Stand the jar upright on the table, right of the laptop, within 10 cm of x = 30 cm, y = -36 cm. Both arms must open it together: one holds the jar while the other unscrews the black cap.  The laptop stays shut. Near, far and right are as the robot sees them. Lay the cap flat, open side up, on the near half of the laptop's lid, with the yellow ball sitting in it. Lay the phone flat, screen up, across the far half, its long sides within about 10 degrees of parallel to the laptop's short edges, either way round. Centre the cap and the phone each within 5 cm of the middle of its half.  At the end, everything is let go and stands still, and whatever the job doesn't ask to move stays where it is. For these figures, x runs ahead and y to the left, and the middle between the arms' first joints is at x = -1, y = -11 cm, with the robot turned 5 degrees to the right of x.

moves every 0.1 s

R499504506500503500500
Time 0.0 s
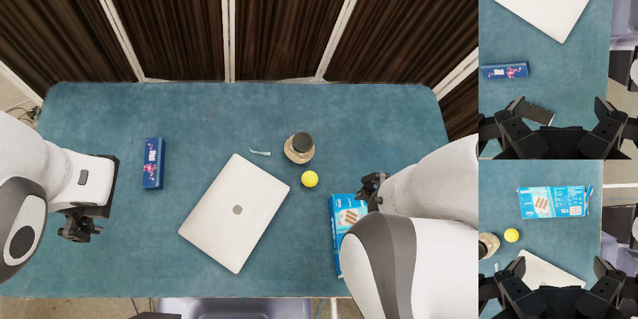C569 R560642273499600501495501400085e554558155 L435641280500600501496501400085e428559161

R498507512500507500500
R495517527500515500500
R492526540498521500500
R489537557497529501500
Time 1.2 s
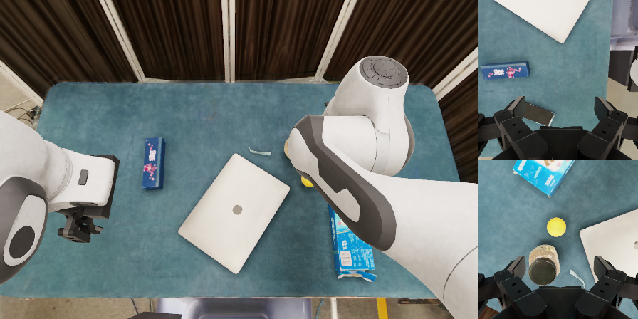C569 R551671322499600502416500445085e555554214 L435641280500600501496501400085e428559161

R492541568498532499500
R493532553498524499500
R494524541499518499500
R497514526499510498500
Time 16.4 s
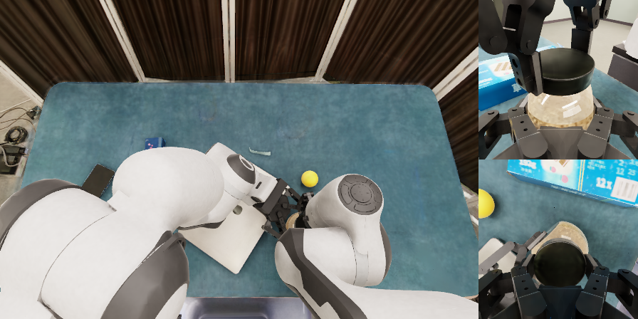C569 R545692279498600500529500404060e555550194 L546705278576540449444500417065e462581253

R501456500501467498490 L501511500
R502454500501478498490 L502511501
R503458500500484497490 L502509502
R505473497500490497490 L503507504
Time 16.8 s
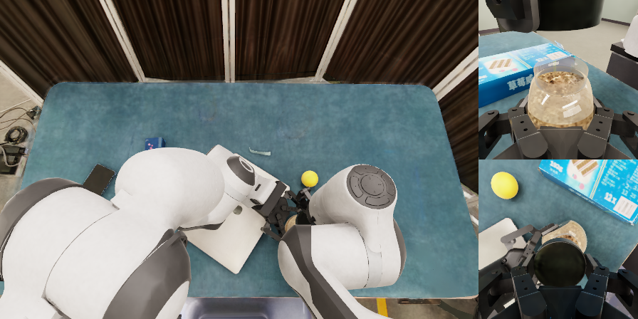C569 R544680279497600501548502413060e557550184 L546707277575540448443500418065e462582254

R506488496499493497490 L503505505
R506497496498495497490 L504504505
R507502496498496497490 L504504506
R507503497498496497490 L504504506
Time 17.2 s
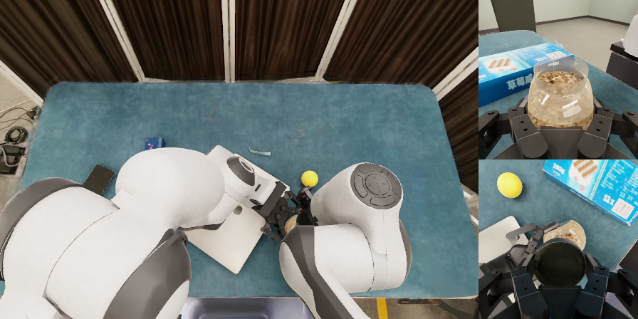C569 R544678279497600501550503414060e558550180 L546707277575540448443500418065e462582254

R507503497498496497490 L504503506
R505502498498497498490 L504503505
R502502499 L503502504
L502502503
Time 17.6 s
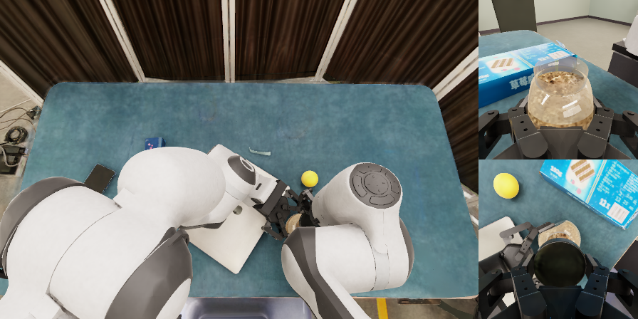C569 R546678278499600500553500415060e558550180 L547707278576540448443501418065e462583255

L501502502
L500502501
L500502500
L499502500
L499502500
L499502500
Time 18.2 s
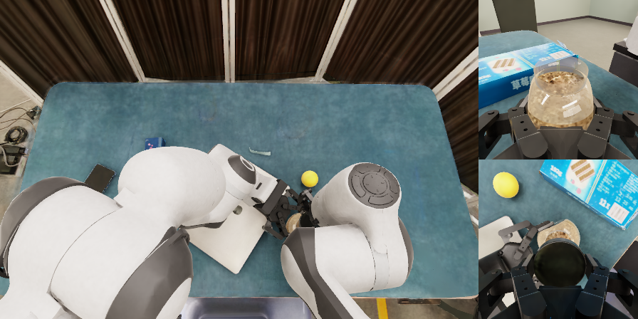C569 R546678278499600500553500415060e558550180 L547707278576540448443501418065e462583255

L499502500
L499502500
L499502500
L499502500
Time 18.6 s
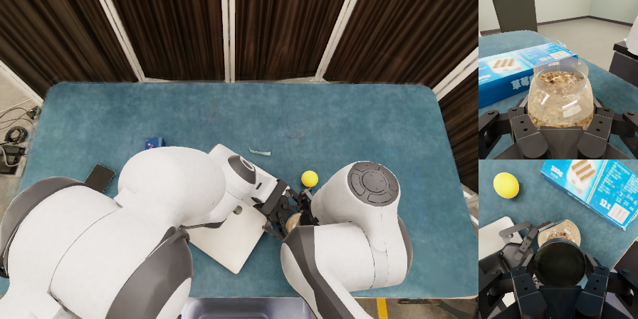C569 R546678279499600500553500415060e558550181 L547707278576540448444501417065e462583255

L499502500
L499502499
L499502499
L499502499500500501521
L499502499500500501521
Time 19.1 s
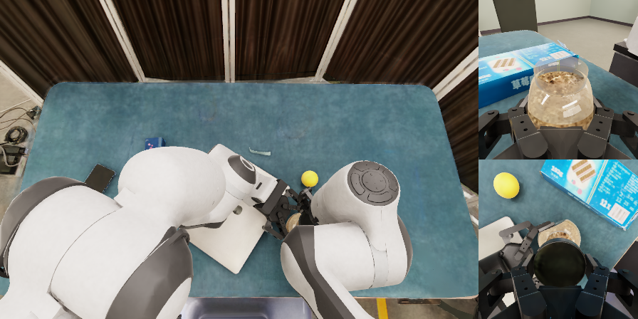C569 R546679279499600499553500415060e558550181 L547707278576540448444500417067e462583255

L499502499500500501521
L499501499500500500515
L501497499
L502494501
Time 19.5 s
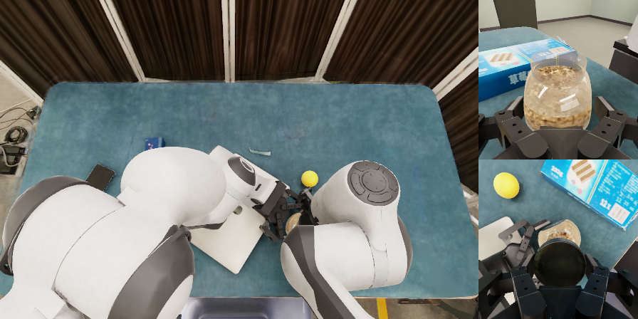C569 R546679279499600499553500415060e558550181 L546709278576540449444499417085e463584255

L502493501
L501494500
L500495499
L499496498
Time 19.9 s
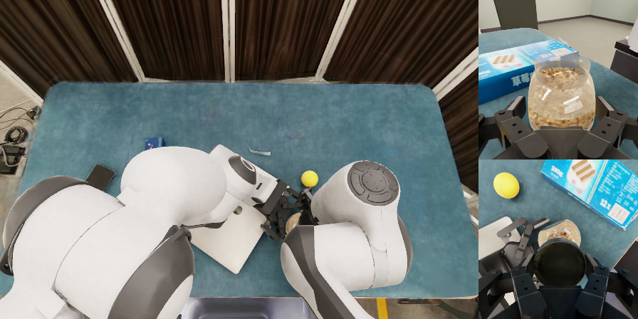C569 R546679279499600499553500415060e558550181 L547709278576540449444500417085e463584255

L499496498
L499496498
L499496498
L498496498
R500497501501499503490 L493494502
R499494503502497507490 L487493506
